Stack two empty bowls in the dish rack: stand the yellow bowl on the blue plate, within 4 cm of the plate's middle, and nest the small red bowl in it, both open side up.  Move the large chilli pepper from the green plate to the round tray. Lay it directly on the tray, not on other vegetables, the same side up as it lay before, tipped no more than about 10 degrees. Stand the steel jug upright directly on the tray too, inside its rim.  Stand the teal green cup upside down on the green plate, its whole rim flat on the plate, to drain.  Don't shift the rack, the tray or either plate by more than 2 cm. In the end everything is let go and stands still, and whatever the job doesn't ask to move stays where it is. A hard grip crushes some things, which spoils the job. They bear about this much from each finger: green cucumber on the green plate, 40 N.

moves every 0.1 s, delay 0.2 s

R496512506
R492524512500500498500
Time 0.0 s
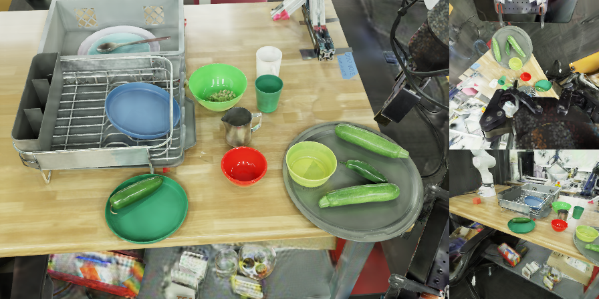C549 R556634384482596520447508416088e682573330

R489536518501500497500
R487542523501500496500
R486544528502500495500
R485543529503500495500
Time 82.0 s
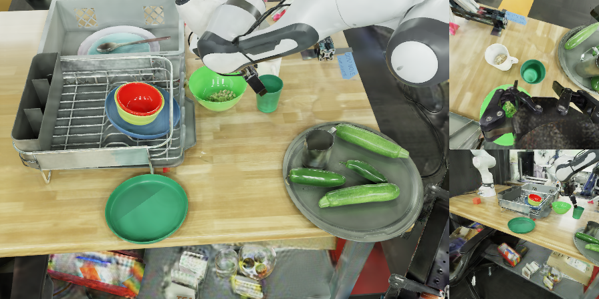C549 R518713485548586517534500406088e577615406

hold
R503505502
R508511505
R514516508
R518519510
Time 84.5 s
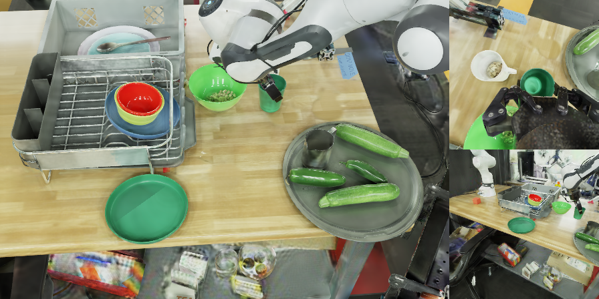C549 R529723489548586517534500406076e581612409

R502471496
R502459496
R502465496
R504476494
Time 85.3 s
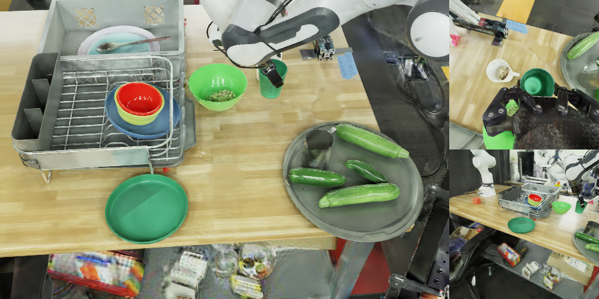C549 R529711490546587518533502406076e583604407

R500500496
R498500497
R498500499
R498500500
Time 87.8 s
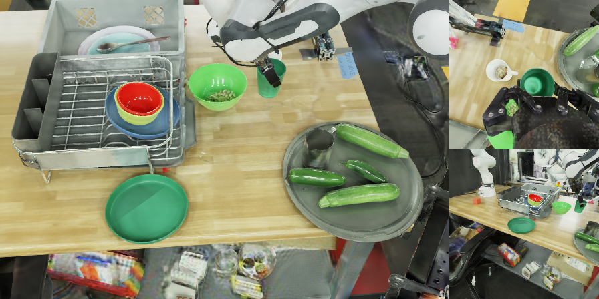C549 R526707488542589517524507403076e584600405

R500486452512520517490
R501490451512520517490
R502493451512520518490
R503494453512520518490
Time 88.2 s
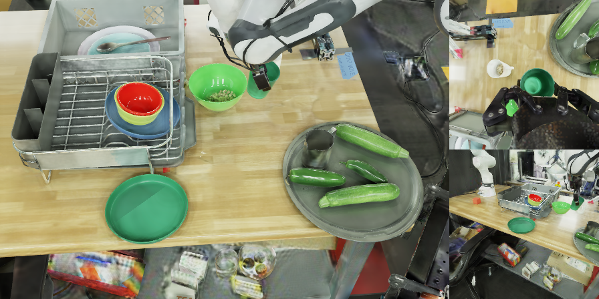C549 R519704476530593522501522403076e588588399

R505495454513520518490
R505496456513520517490
R505496457513520517490
R504497458513519517490
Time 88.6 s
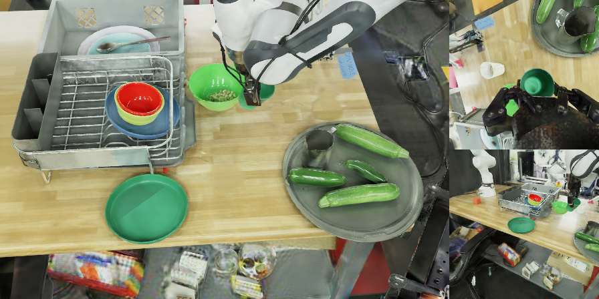C549 R516704465520594526480530407076e590581392

R504498458513519517490
R504499459513519517490
R503500458513519518490
R502501458513519518490
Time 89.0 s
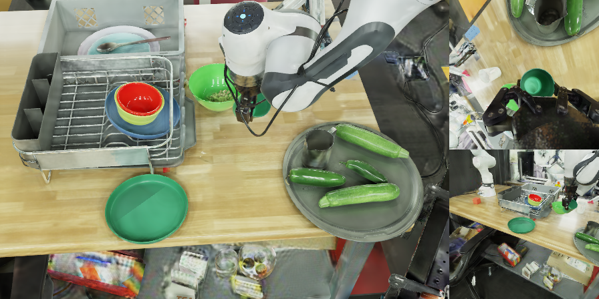C549 R512706453511592537455537419076e590577384

R501502458512519519490
R501503458511518519490
R501504459511518519490
R501505460511518519490
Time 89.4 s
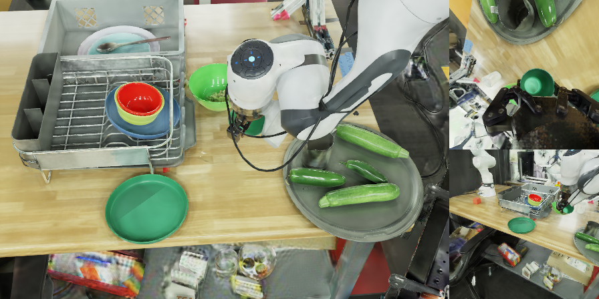C549 R508708442504588548434539435076e588575375

R500506460510518519490
R499509461510518519490
R498513463510518518490
R499516465511519517490
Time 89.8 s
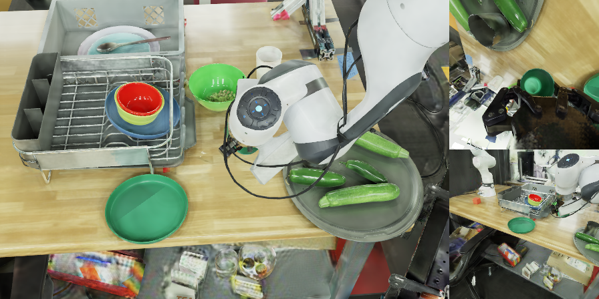C549 R505710430499581558417531454076e585576367

R499519467511519517490
R497519469512518517490
R494521472512518517490
R493523475512517517490
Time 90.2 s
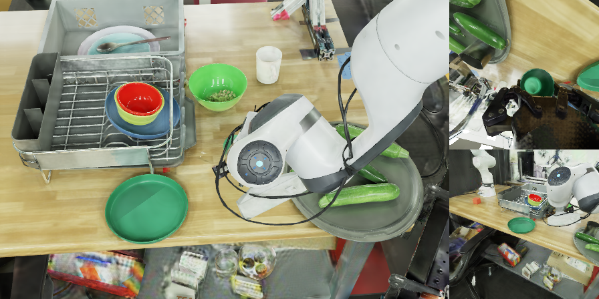C549 R503714420498575566407522472076e581579359

R495517485509512512490
R496519490509511511490
R498518494508510511490
R499518494507510511490
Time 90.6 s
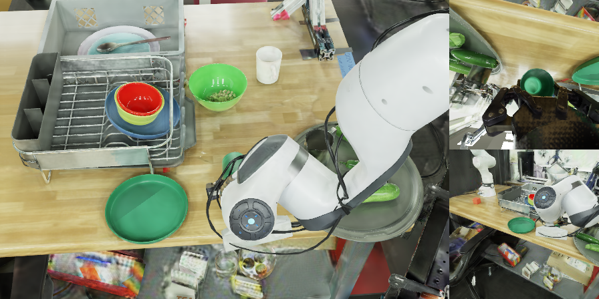C549 R501720413500568573401512489076e576585351

R500515495506508508490
R501514497504505505490
R502513499503504504490
R504513501502504503490
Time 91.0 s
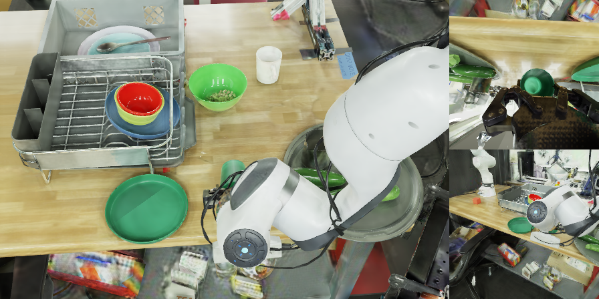C549 R499724411500563578400504497076e572590348

R505512501501503503490
R505510500501503502490
R506510500
R506510500
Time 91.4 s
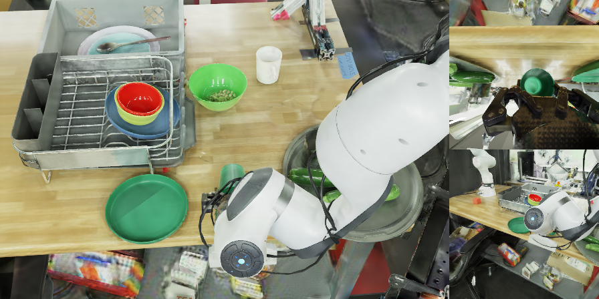C549 R499728411501561579400501500076e570594347

R506509500
R506507500
R506505499
R507503499
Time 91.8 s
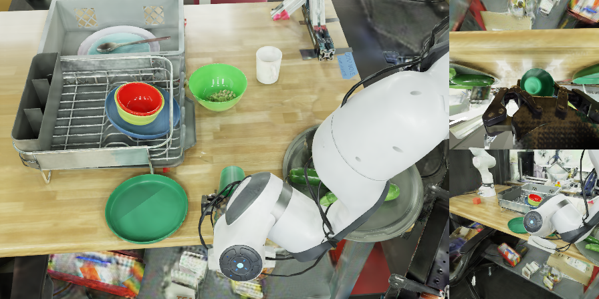C549 R498729411501561579400501501076e569595346

R507502499
R507502499
R506501499
R506501500
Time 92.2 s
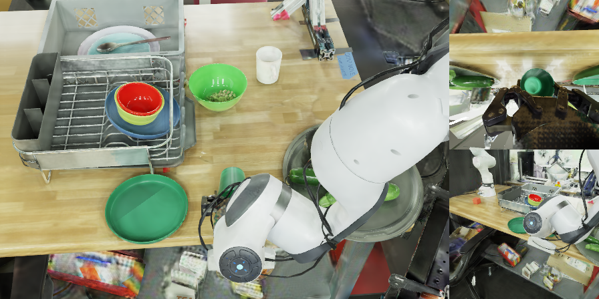C549 R499730411501561579400500501076e569596346

R504500500
R503499500
hold
hold
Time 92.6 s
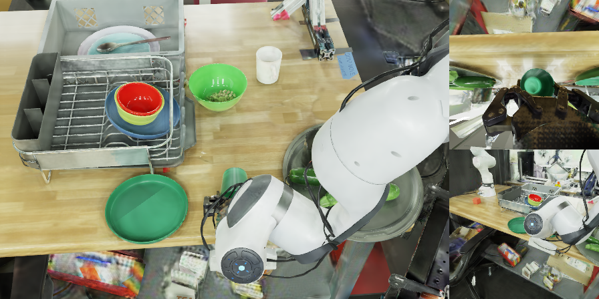C549 R500730411502560580400500502076e569596346

hold
hold
R500499499499499500514
R500499499499499500513
R500499499499499500513
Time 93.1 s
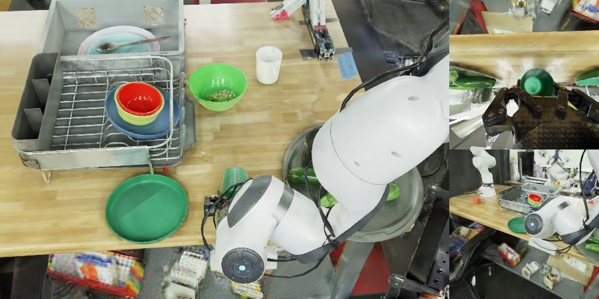C549 R500730411502561579400500502079e569596346

R500499499499499500507
R499495503491500500500
R499491507483500499500
R500489510476500499500
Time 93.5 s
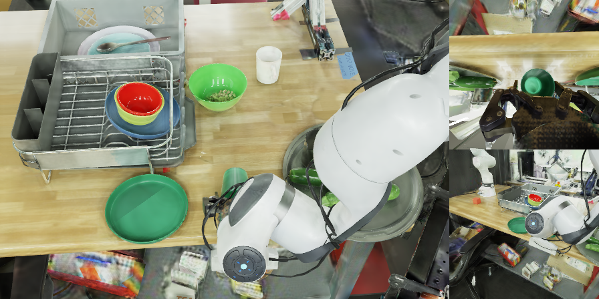C549 R500730410501562578400500501088e570594348

R501488512472500499500
R502490509471500499500
R503493504470500498500
R503496499471499498500
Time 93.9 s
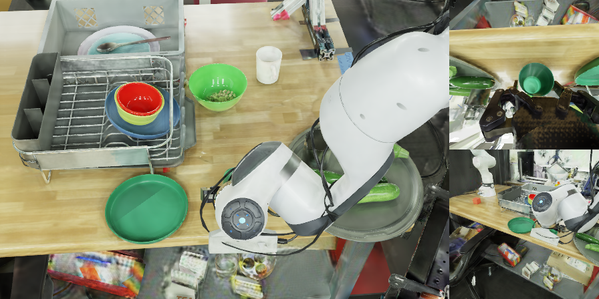C549 R499728414500579561400499502088e574588357

R502498497471499498500
R502499497471498499500
R501499497471498499500
R501500498471499499500
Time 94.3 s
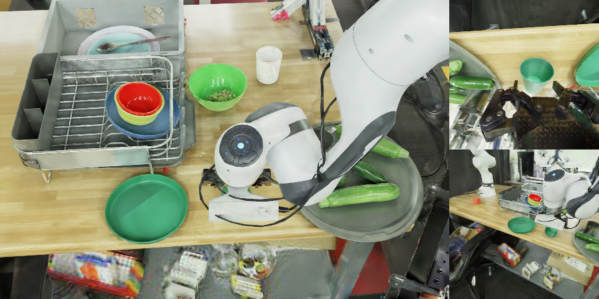C549 R500726414501595532400500502088e580582373

R500500499471499500500
R499501499471499499500
R498501499470499499500
R496503499470499498500
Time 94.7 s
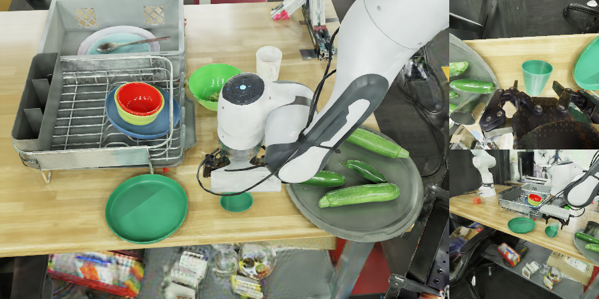C549 R501725414499600507400499502088e585582385

R493506498469499499500
R491508498468499499500
R489509498468500499500
R488509499467500500500
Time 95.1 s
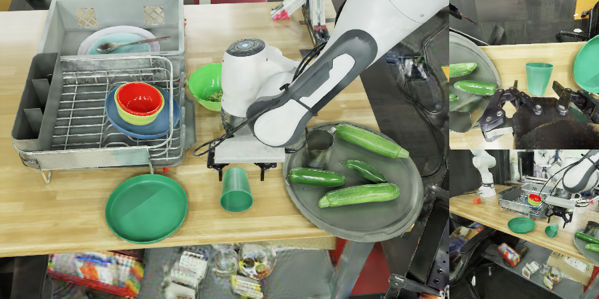C549 R503724414500598480400500501088e590584397

R487508499467500500500
R486508500466501501500
R486507500466501501500
R486506501466501501500
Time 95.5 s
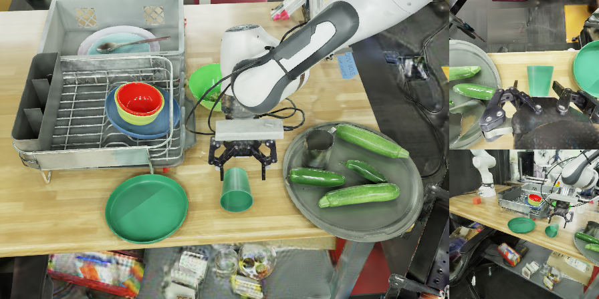C549 R504724414502588453400502500088e592593408

R486506502466502501500
R485505503475502502500
R486505504483502502500
R488504503490502502500
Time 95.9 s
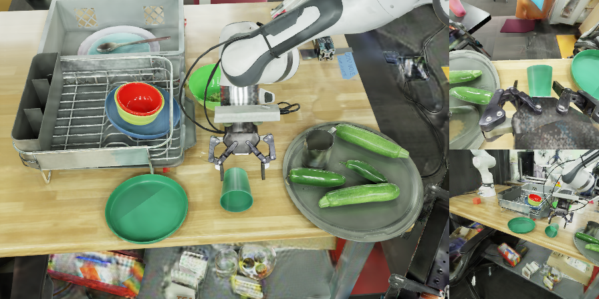C549 R503726414501571430400502500088e592606416

R490500501493501501500
R492498500494501501500
R494498501495501500500
R495501503496502500500
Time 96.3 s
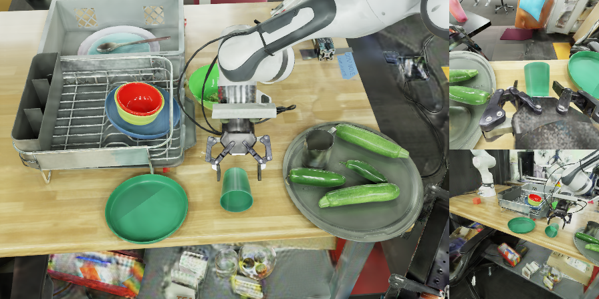C549 R502726414500568427400501500088e592612419

R497502504497502500500
R498502503
R499500502
hold
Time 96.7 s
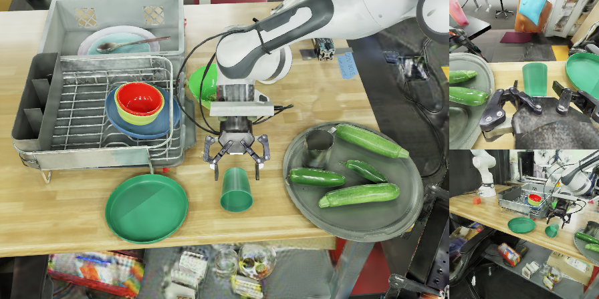C549 R500726414499566424400500501088e591614419

R500498499
R501498499
R501499499
R502499500
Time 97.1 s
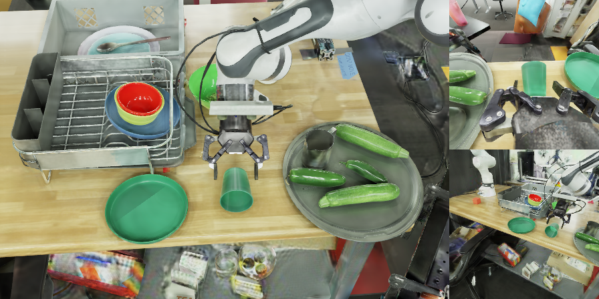C549 R500726414499565424400500502088e591615420

R502500500
R502500500
R502500500
R502500500
R502500500
R502500500
R502500500
R502500500
R502500500
R502499500
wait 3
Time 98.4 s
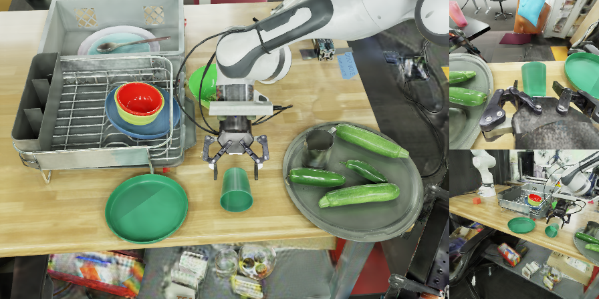C549 R500726414499565424400500502088e591615420

hold
hold
hold
hold
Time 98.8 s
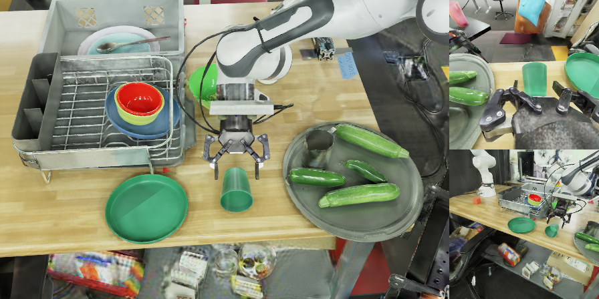C549 R501726414499565424400501501088e591614420

hold
R499504497501499501500
R499507494
R499509490500498501500
R499510488
R497508491
R496507494
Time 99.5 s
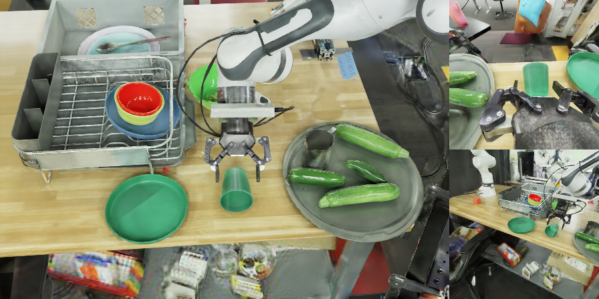C549 R501727412500565424400501501088e591614420

R496505497
R496504499
R496504499501499502460
R496504499501498502460
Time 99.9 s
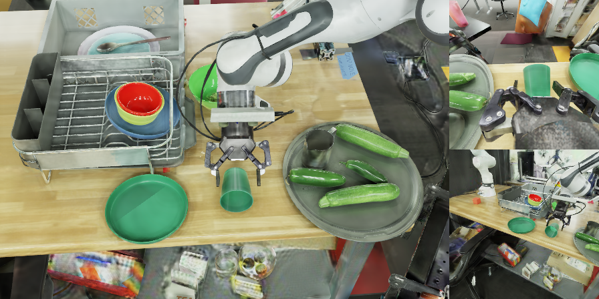C549 R501728411500565424400502501088e591614419

R497503499501498501460
R497503499500499501460
R498503501500499500460
R499503502500500500460
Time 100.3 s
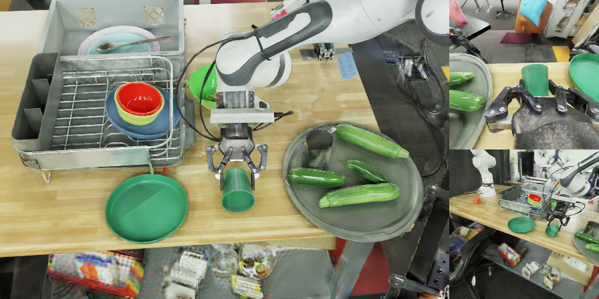C549 R501728410500565424400500500066e591614419

R499503502500500500460
R499503502
R499503502
R499503502
R499503502
R501496501
R504489500
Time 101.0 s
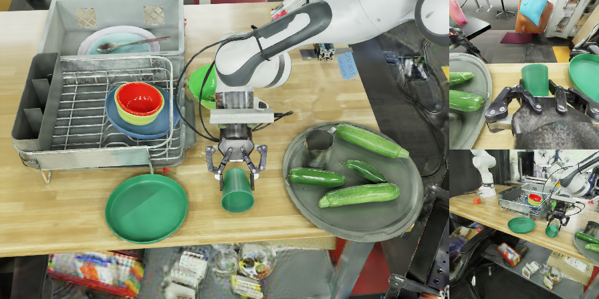C549 R500728411500565424400500500066e590614419

R504473499
R504458499
R504459499
R506463496
R508473493
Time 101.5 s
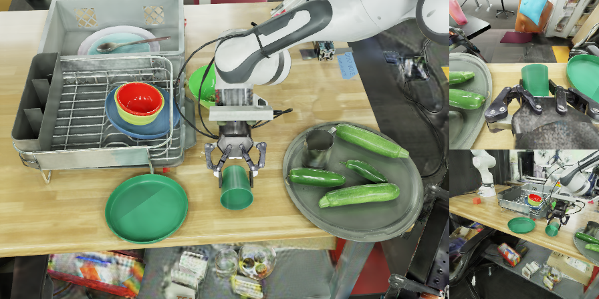C549 R499723413500567426400499499066e591612418

R509481490498501498490
R509485490497501498490
R509485490497501498490
R508486492498501498490
